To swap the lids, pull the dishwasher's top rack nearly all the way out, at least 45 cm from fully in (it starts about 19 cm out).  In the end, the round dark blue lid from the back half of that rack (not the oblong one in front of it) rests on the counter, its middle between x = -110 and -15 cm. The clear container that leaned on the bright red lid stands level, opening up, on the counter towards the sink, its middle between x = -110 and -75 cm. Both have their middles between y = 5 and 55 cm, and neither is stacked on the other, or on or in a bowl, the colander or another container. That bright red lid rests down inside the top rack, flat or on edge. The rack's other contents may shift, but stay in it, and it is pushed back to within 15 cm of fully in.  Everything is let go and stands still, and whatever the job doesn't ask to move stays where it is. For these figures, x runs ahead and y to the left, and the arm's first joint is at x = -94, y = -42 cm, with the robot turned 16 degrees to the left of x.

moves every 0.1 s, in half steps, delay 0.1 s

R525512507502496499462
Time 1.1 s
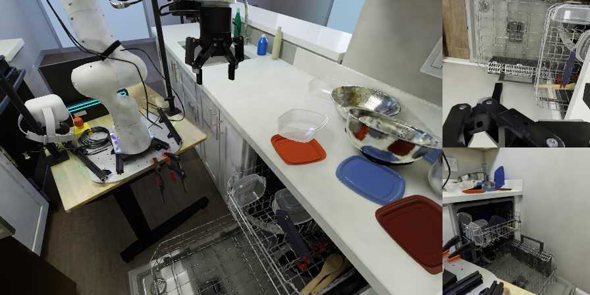C541 R494561378498598482587510548088e395498454

R549524511503490497462
R595546522507482495464
R628562529510476493474
R655574535514472492483
R670578535516470491492
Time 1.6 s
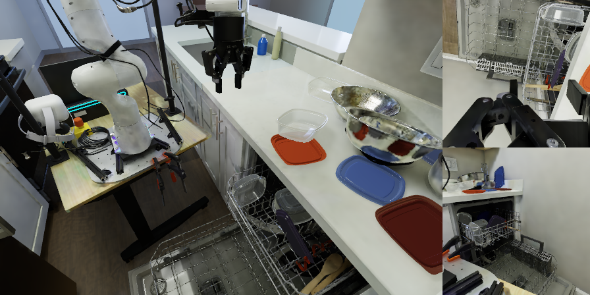C541 R506567382501599483583508555054e400497450

R678578533518468490500
R683578534518468490500
R682576532518468490500
R681576530516468491500
R665568524512470493500
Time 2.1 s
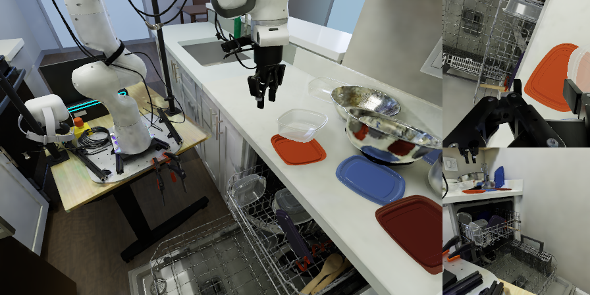C541 R535583390510599493571498570051e416498434

R650560518510472493500
R605536506507480495500
R565516498503488497500
R534498492501494497500
R518488492
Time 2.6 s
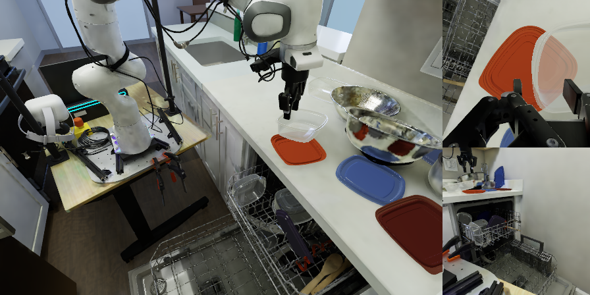C541 R555593394513599501562491578051e432505421

R511486495
R507490495
R503496497
hold
hold
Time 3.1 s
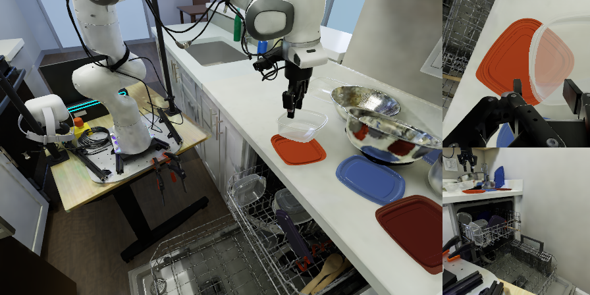C541 R557592393515599500561491578051e432505420

hold
hold
hold
hold
hold
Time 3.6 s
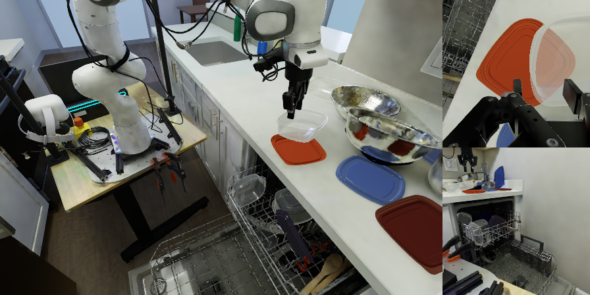C541 R557592393514599500561491579051e433506420

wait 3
R501526502
R502554504
R505582507500504500500
R510604507
R513602505498506496500
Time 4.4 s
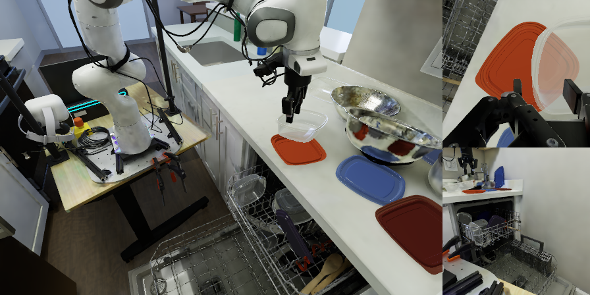C541 R557598393512599501561492579051e434507419

R513592505498506496500
R511568504498506496500
R508546503498506496500
R505526502496506495460
R503512501496506495460
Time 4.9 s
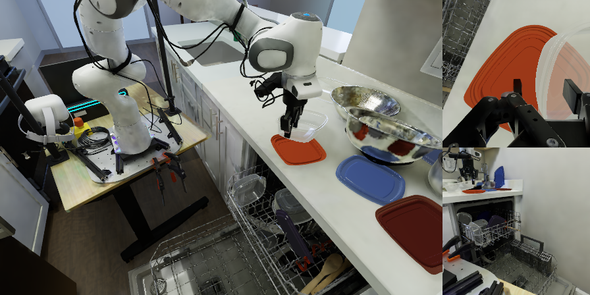C541 R558612394512599502560491579050e439510415

R501506502496506495460
R501504502496506495462
R500504500496506495471
R500504500496506495480
R496504500497506497489
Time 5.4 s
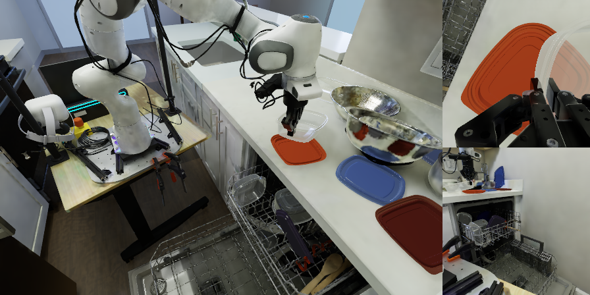C541 R559613394513599502561491579008e439511415

R493502499
R493496499
R492492497
R495494498
R496496500
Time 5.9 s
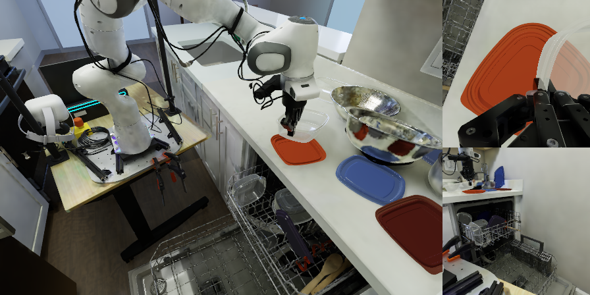C541 R559614394514599500562491578005e439510416

hold
hold
R498478505
R493452510
R489424514
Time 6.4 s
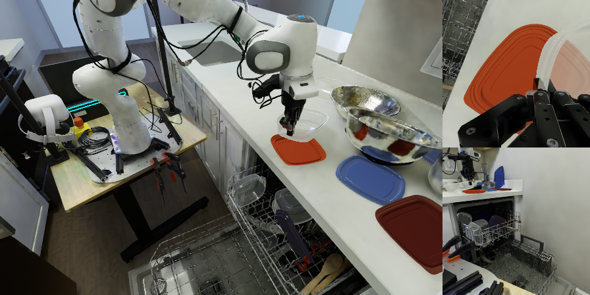C541 R559612394514599499562492578005e438509417

R483402521
R484420522
R489448520506498504496
R495476518508498503496
R499496513508498503496
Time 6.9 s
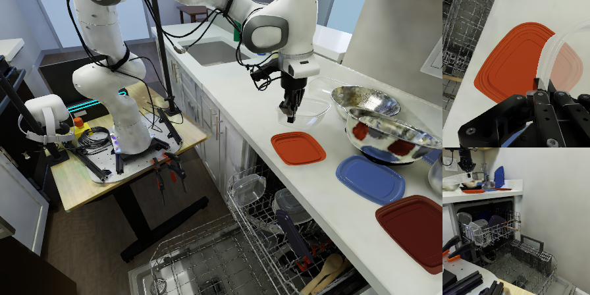C541 R556600394515599496563494577005e433505421

R502504514510498502496
R501504513510498502496
R505502511508496503496
R505502507505496502496
R507500501
